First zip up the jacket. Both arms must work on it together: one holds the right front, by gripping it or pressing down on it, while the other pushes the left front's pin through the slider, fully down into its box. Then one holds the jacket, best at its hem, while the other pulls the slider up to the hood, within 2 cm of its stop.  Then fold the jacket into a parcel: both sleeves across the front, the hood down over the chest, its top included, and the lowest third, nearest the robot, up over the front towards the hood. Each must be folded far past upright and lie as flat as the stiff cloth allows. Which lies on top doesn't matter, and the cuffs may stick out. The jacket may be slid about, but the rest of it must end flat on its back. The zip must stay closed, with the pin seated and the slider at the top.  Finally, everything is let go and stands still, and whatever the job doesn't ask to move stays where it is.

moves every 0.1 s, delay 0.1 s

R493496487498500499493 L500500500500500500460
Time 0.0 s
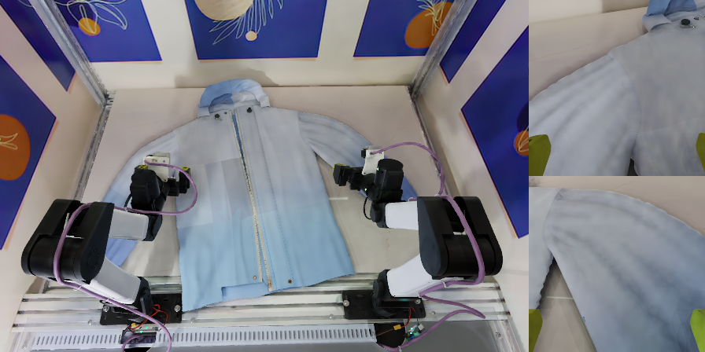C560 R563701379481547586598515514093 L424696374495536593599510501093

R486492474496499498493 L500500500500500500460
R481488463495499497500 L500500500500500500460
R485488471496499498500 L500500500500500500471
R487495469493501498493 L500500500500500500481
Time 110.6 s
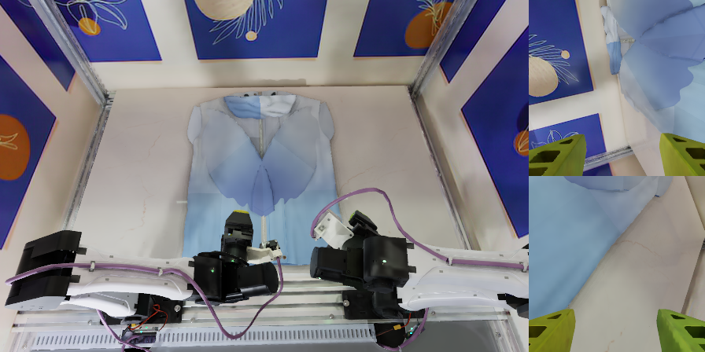C560 R546680319505564577558435550051 L484674322512530595491595471046

R482508486489521521500 L468494491489493498500
R480509486489521521500 L464490496489493497500
R477511485489521521500 L462487499490493497500
R473513484489521521500 L460486503490493498500
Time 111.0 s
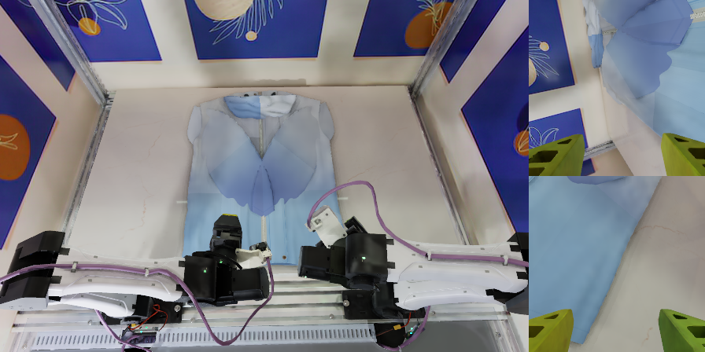C560 R542683317509571570576450541052 L478674319510541591495591460047

R468514484489521522500 L459487507489493499500
R463515483489521523500 L458488510489493500500
R459516483489521524500 L458488511489494501500
R458516482490519523500 L461489510490496502500
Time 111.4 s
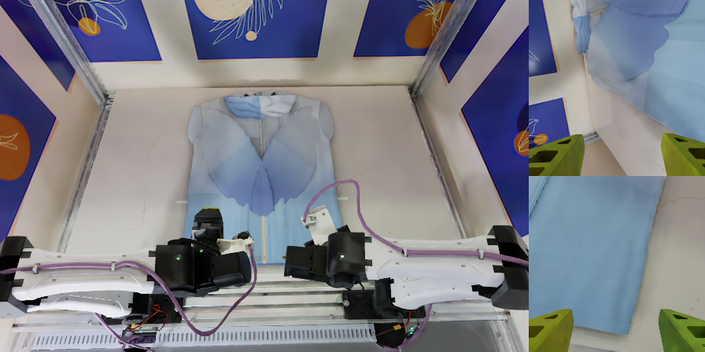C560 R535688314511578561590466527052 L468671321506550586501586450047

R460515483490517521500 L466490509491498502500
R463513485491515519500 L471491507492499502500
R472507488493511514500 L481493503495500502500
R475506489494509512500 L488494500497501502500
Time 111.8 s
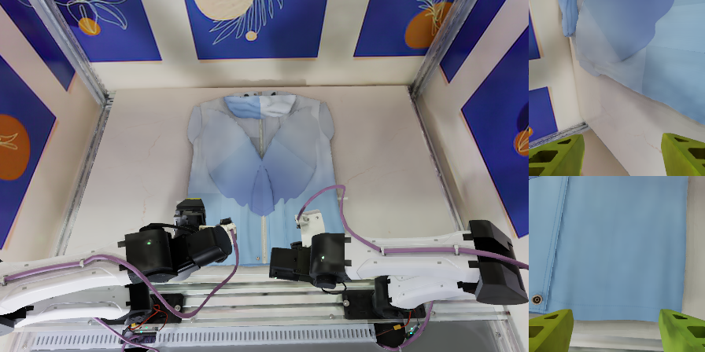C560 R526692311507584554598483514052 L459670325502558581503581442047

R477505490495507510500 L493495499
R477506490495506509500 L493494500
R478505490495505508500 L492492501
R479505490496505508500 L492492501
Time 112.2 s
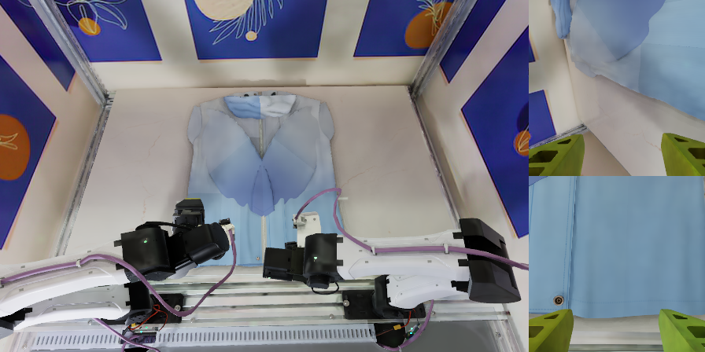C560 R523693310505586552599490507052 L458670324502560580500580440047

R480504490496504508500 L493492501
R481505490496504507500 L495495501
R482504491496504507500 L496498501
R484503492496503505500 L498499501
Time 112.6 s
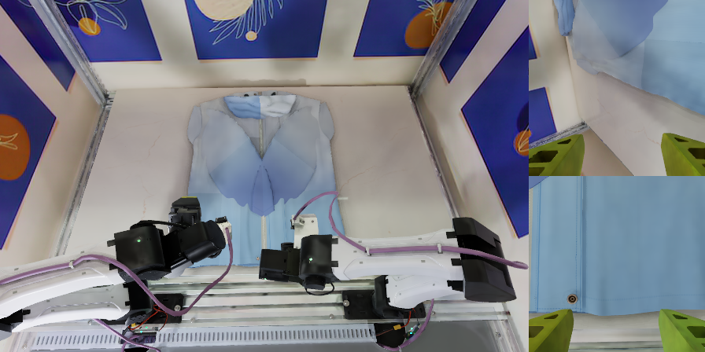C560 R519695309503587550600495502052 L457669325502560580501580440047

R486501492497501504500
R487500493497500503500
R489500493497500503500
R489500493497499503500
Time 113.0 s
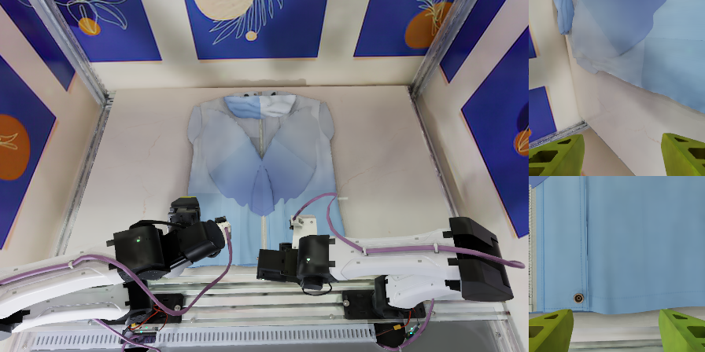C560 R518695309503587549600497500052 L456669325502560580501580440047

R490501493497499502500
R491501495
R495501497
R498500498
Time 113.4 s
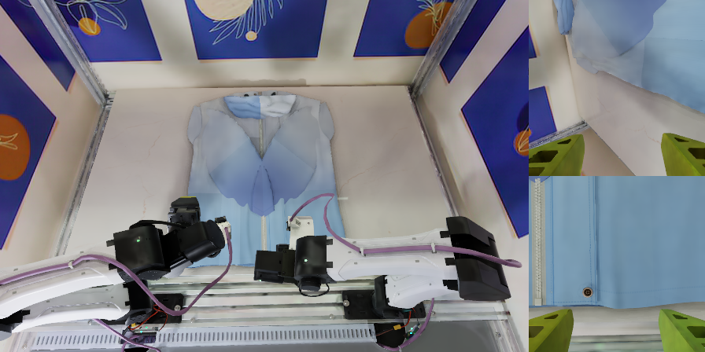C560 R516695308501588547600499501052 L456669325502560580501580440047

hold
hold
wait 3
R504504511501499500506
R508508522501499500506
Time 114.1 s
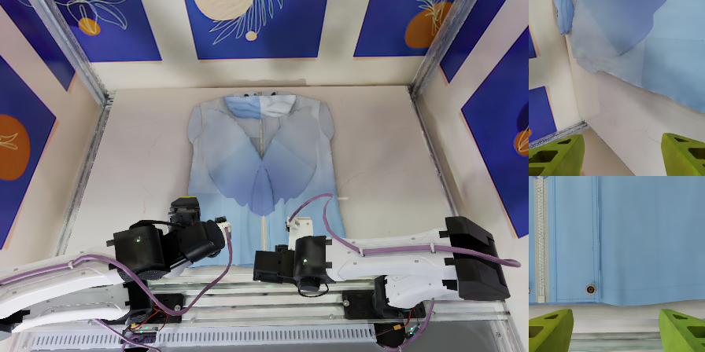C560 R515695307500589547600499501054 L456669325502560580501580440047

R512513530501497500500
R517516534500496499500
R511521522500494500500
R503525511500494501500
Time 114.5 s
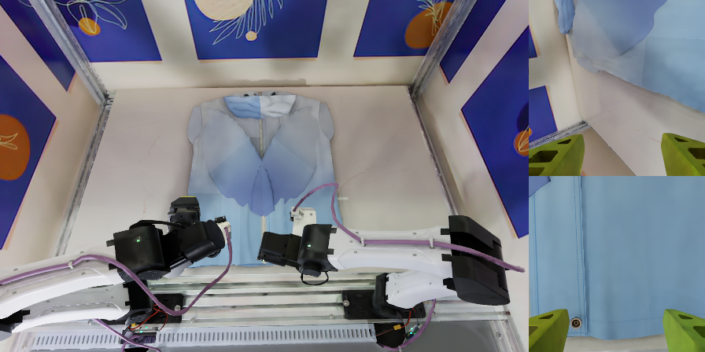C560 R519699316502589546600498498058 L456668325501560580501580440047

R500527503500494501500
R499527502500496501500
R500520502500497500500
R501514502
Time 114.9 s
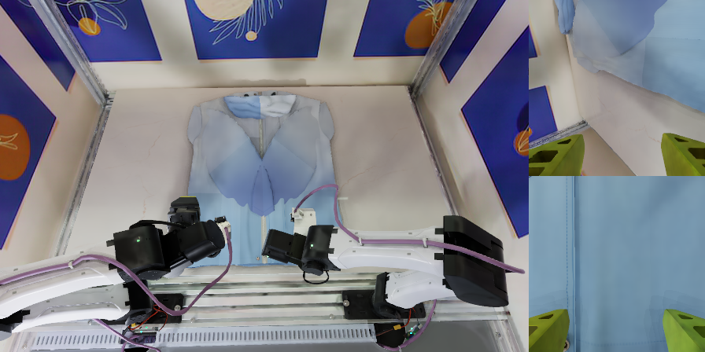C560 R519705317499589546600500502058 L456668325501560580501580440047

R502508502
R505508501
R506512501
R507516500500498497500
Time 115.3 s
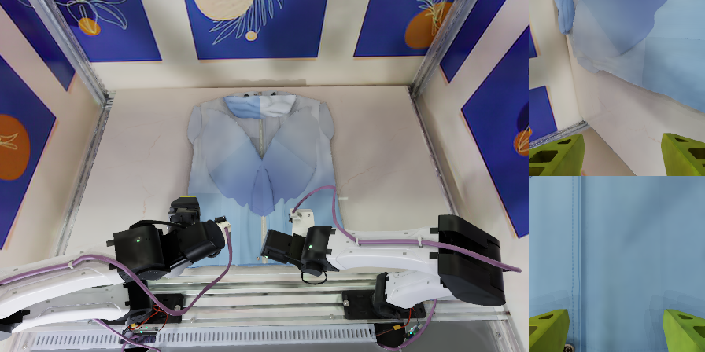C560 R518707317497588547600501503058 L456668325501560580501580440047

R507518500500499497500
R505516501
R504511502
R503507502
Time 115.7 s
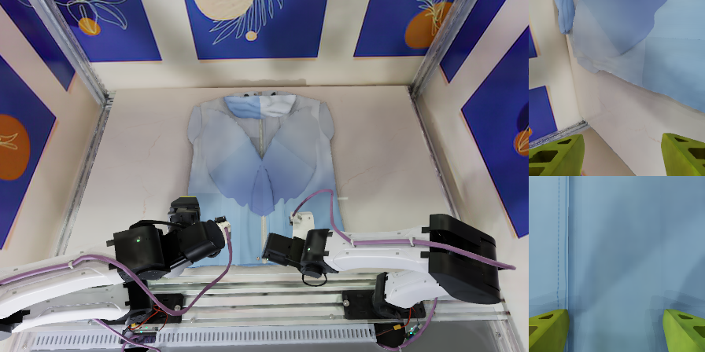C560 R519710317499589546600500503058 L456668325501560580501580440047

R504506501
R506506501
R506506501
R506506501
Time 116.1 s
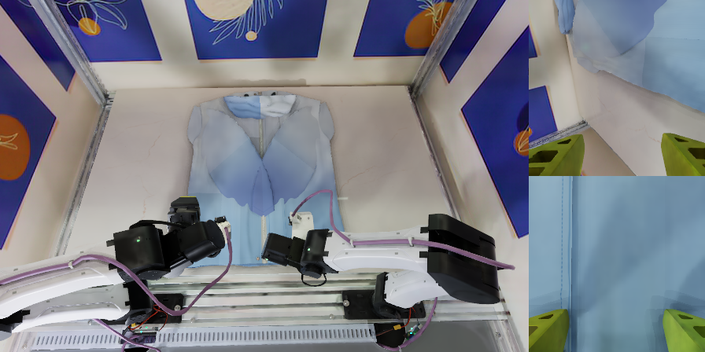C560 R518711317498588547600501504058 L456668325501560580501580440047

R506506501500500498485
R506506500500500498485
R506506499499500498491
R505506498
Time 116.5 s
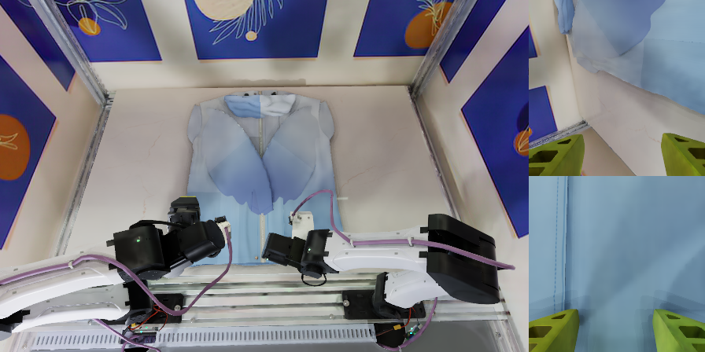C560 R518711318498588548600501504045 L456668325501560580501580440047

R505506498
R505506498
R505505498498500498493
R505506498498500498493
R505506498498500498493
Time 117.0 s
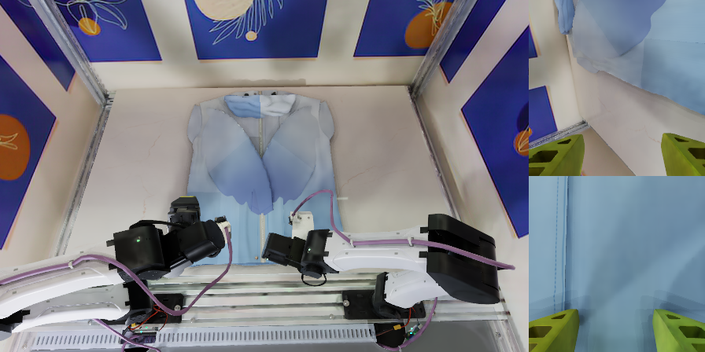C560 R518711318498588548600501504045 L456668325501560580501580440047

R505506498
R505506498
R505505498498500498460
R505506498
R505506498
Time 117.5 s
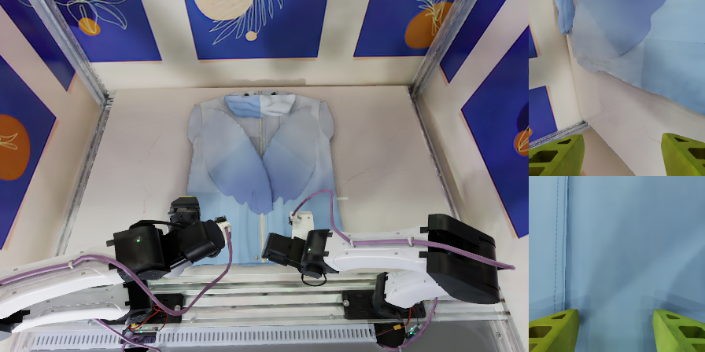C560 R518711318498588548600501504045 L456668325501560580501580440047

R505506498
R505506498
R505506498
R505506498
R500494503497501501490
R495483508496502504490
R494475512493503504490 L501499485
R493468513490504504490 L502498470498499500500
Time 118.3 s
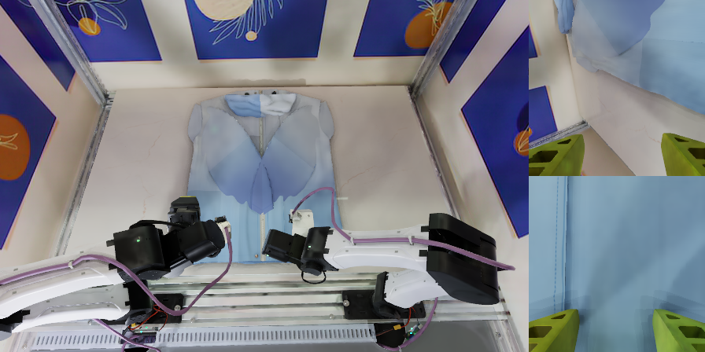C560 R518710319498589546600501503045 L456668325501560580501580440047

R494466511489503503490 L501498461
R498465508485501501490 L495501458497495502506
R503467504481498498490 L490504458497492503506
R505474500483497497490 L486503469498492504500
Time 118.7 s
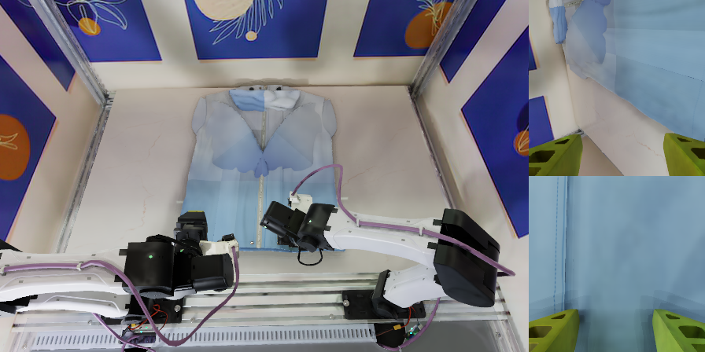C560 R516701324496593536600505498045 L463667313508562578500579438051

R506477497480496496490 L492507476499491503500
R507476494476495495490 L498512480498491503500
R507477491475494495490 L511521485497493504500
R509480486478493496490 L518526492496495504500
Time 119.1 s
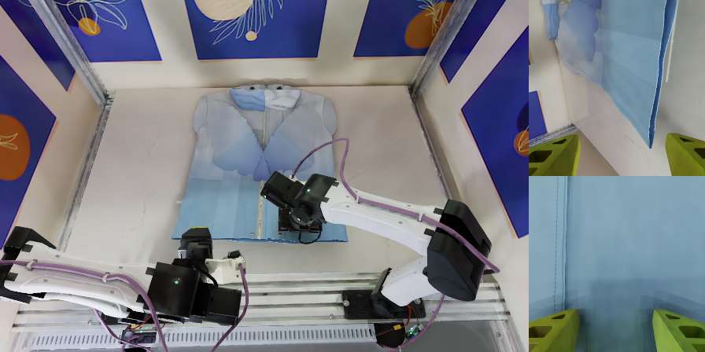C560 R516695327498598518600502498044 L466669305504562578503578438053

R510485481482493497490 L517524497496496503500
R508489480486494497490 L510522505496497501500
R505490484490495498490 L502520512497498501500
R504492487493496498490 L495521517498499503500
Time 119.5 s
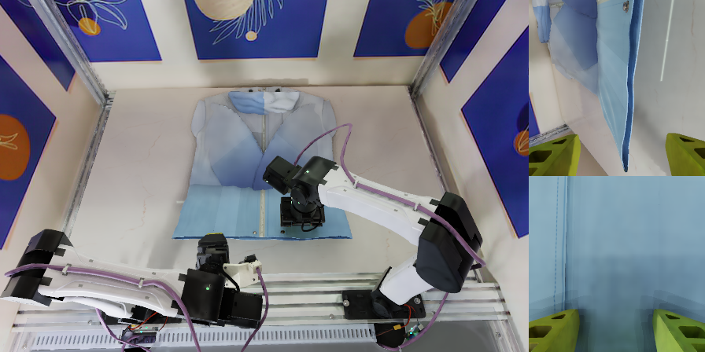C560 R518692326499600506600500501044 L473675305501564577506577436053

R504493488493497498490 L491525517498501505500
R504493488494497498490 L491523516498502505500
R504493488494497498490 L493519514498503504500
R505495489495497498490 L494516511498503503500
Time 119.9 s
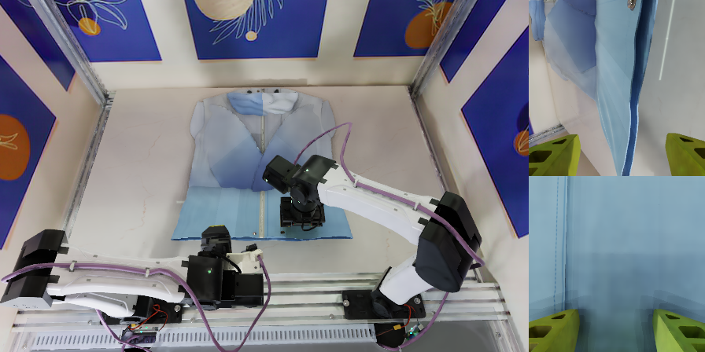C560 R518692325499600504600501502044 L472681311499564577508577436053

R505496492496498498490 L494513506499503503500
R504498494497499498490 L494512504498503503500
R504499496 L493512503498502504500
R503501497 L491512505498501504500
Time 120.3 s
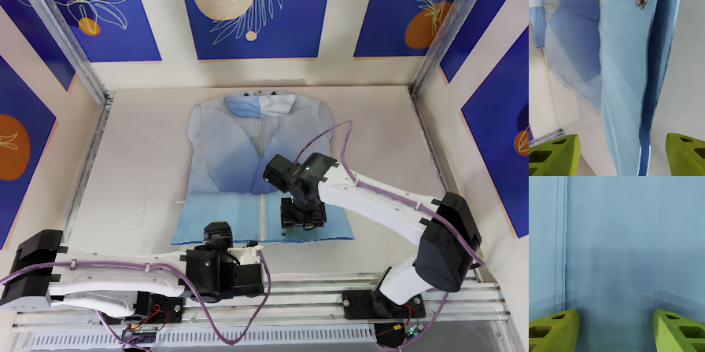C560 R518690323500600501600500504044 L473683315500564577506577436053

R503501498 L490513504498501504500
R503501498 L490514504498502504500
R503502499 L490514503498502504500
R503501499 L491511501498502504500
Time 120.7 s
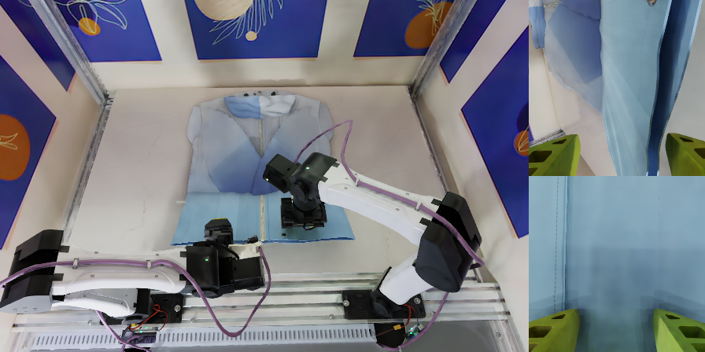C560 R518690323500600501600500504044 L473684317500564577506577437053

R503501499 L491509498498501503500
R502501498 L491508497497501503500
R502501498 L490508497497501504500
R502501499 L490508496497501504500
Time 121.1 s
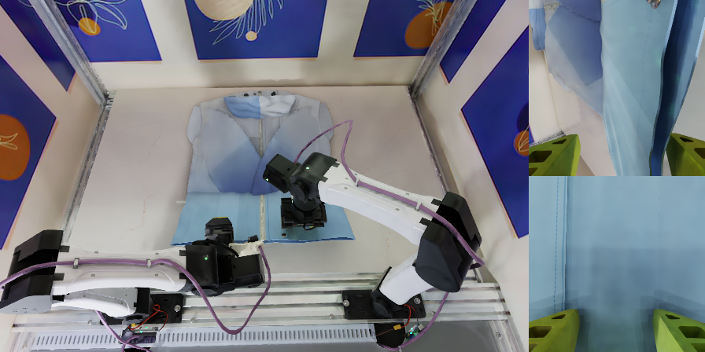C560 R518690323500600501600500504044 L473685318500563577506577437053

R503501499 L490508496497501503500
R503501499 L491508496498500503500
R502501499 L493506497498500502500
R502501498 L496503498
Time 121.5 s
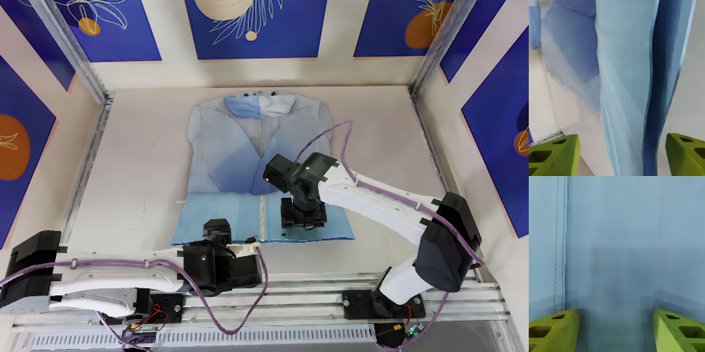C560 R518690323500600501600500504044 L471686317500564577504577436053

R502501499 L498502499
R502501499
R502501499
R502501498
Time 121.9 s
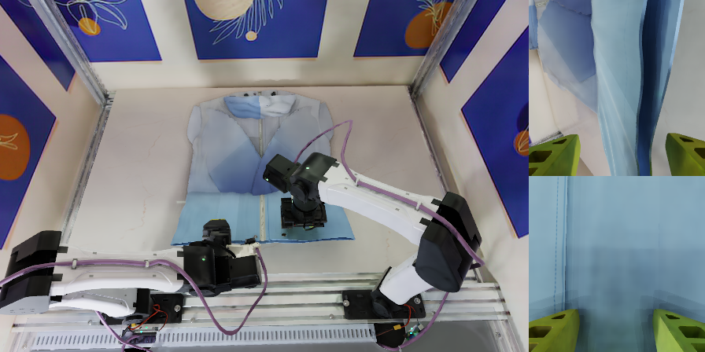C560 R518690323500600501600500504044 L471687317500565576504576435053

R502501498499500499514
R502501498499500499507
R502501499500500499506
R493499506504500504500
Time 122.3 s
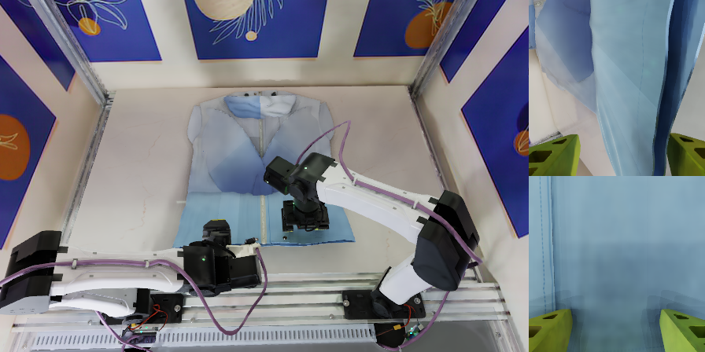C560 R521691321505600496600495504053 L471687317500566575504575434053

R491498508505500506500
R491498508505500506500
R491498508505500506500
R490488513505500505500 L499496503
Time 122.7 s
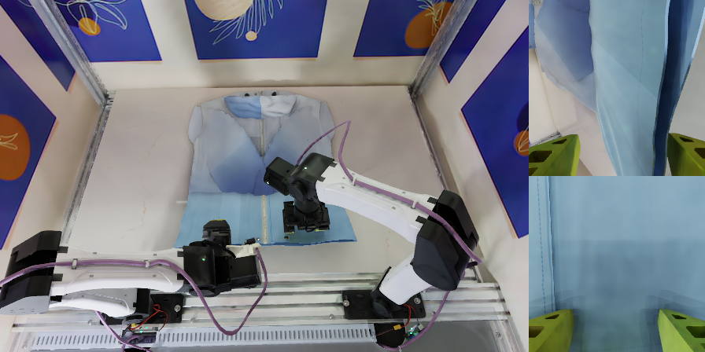C560 R521691320505600496600495504051 L471687317500566575504575434053

R491477518504500505500 L499493505
R497464516509501504505 L500493505
R505456512513502503505 L501494503
R516454502517503500505 L502496502
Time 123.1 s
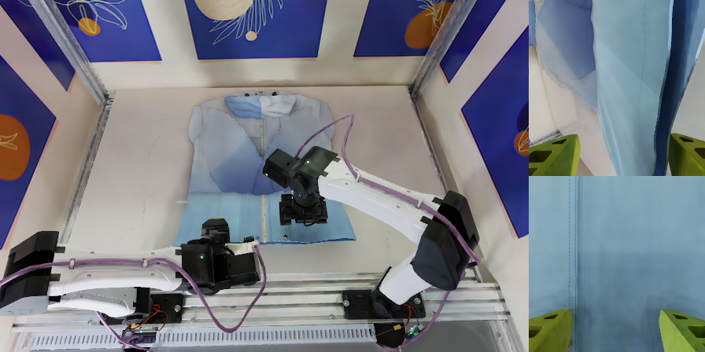C560 R518687324501600500600499504053 L470687318499566575504575434053

R523449498521504500500 L502496502
R518457499519504500500 L503496502
R521459502520505500500 L503496501
R525461505522507499500 L503496501
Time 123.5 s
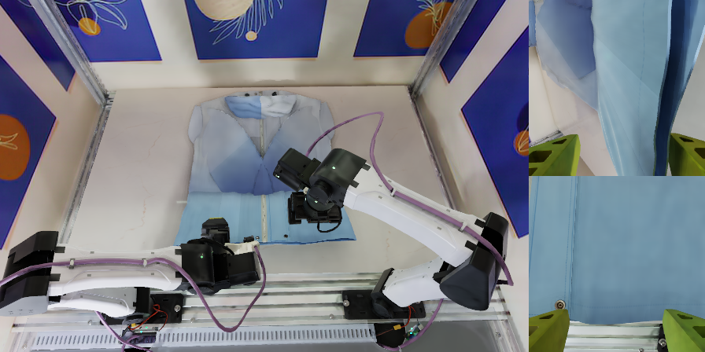C560 R524674322499599516600500504057 L470687318499566575504575434053

R521467505519506499500 L503496501
R528468508518505500500 L502484509497500500500
R535471513517505500500 L502472517494500499500
R534475514515504499500 L502470519492500499500
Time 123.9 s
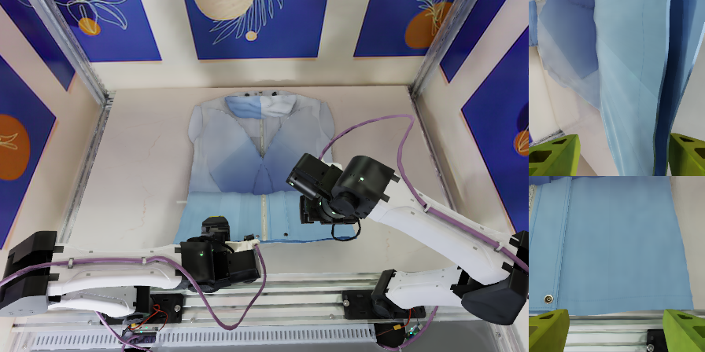C560 R530666322499595531600500502057 L470684320498566575504575434053

R540477515515503498500 L501473518489503499500
R543481516514501497500 L501480516485505502500
R543483516513501497500 L501483516484505502500
R543481517514499497500 L504484518484506501500
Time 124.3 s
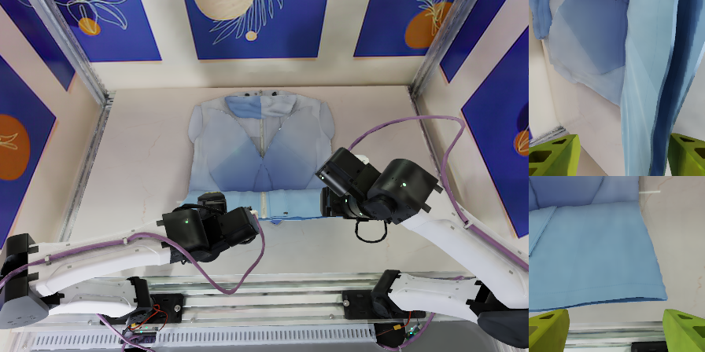C560 R542660325499591542600502498057 L469672329497570571509571430053

R541480517515498497500 L506489519482507501500
R537481519515497497500 L507493519482507502500
R534479521516496498500 L508495521482507501500
R531477522516495500500 L509496522482507500500
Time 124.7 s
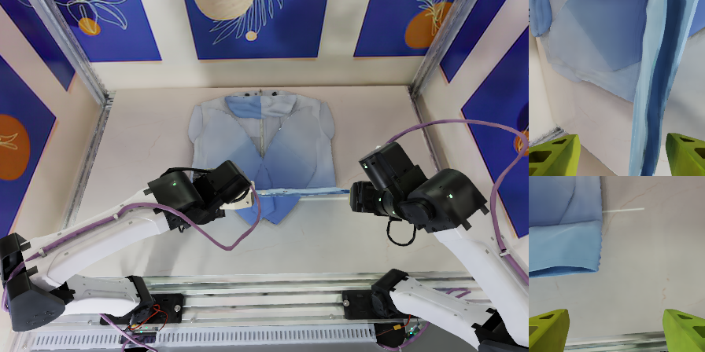C560 R558656328504586551600499494057 L467664339496578563509563423053

R527477522516494501500 L509497523482507499500
R512481519514492501500 L509499526482507498500
R498485517511490501500 L509501528482507498500
R490487516509491501500 L510504524484506498500
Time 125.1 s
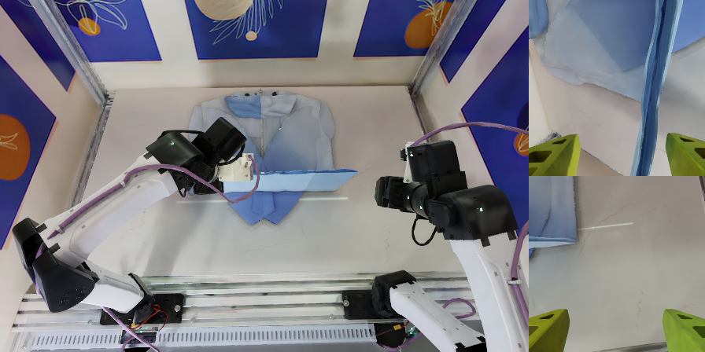C560 R570653330508582557599498490057 L467660349496584554508554416053

R491487515509494502500 L510508526484506498500
R493488514508497502500 L510510528484506497500
R494488514508498503500 L510510526485505497500
R495489513507499502500 L509516528485505497500
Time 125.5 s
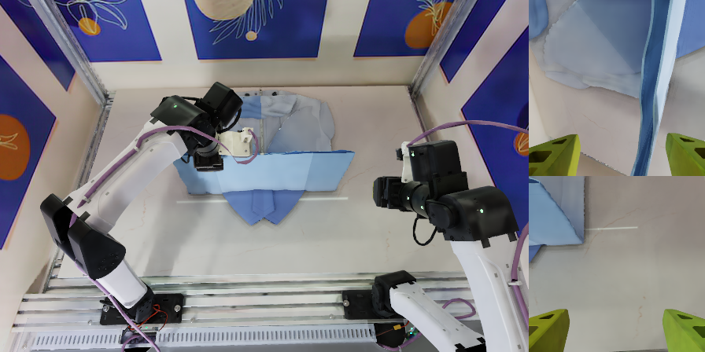C560 R568653331504581559600497497057 L466657363496589545508545411053

R497491510506499502500 L510520527485506497500
R498493506504500501500 L510521522486505497500
R499495503 L509531520488504497510
R500498501 L510539518489504497510
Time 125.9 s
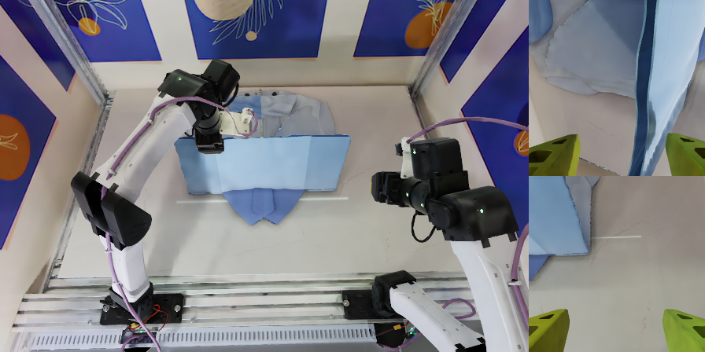C560 R567651334502578563600499499057 L466659374496592538507538408055

R501498500 L511538516490504496505
R501498500 L511538524492504495510
L512535531494503495510
L513530532496503494506
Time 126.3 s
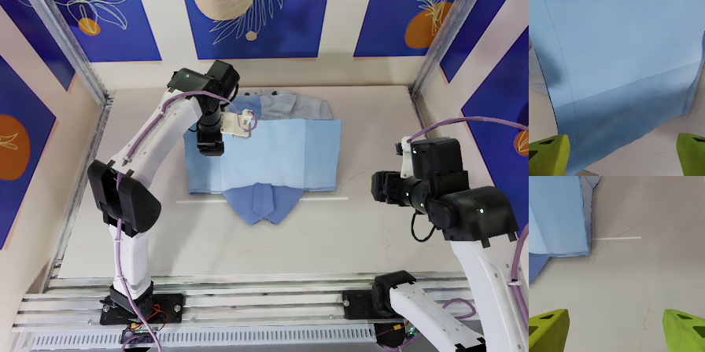C560 R567651334501578563600499499057 L464667379494595531506532405067

L514526532498503494508
R501498499 L513522530499503494508
L514506526503503495500
L513493520506503495500
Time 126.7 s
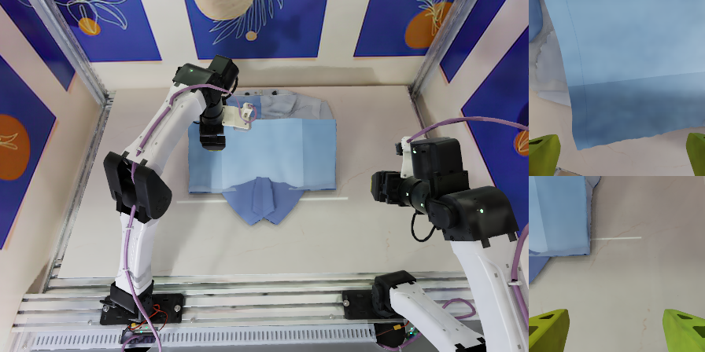C560 R567650334501577563600499499057 L464671390495594533506533406080

L499487506509501495500
L486486497510498496500
L487487496509498496500
L483476500515496494500
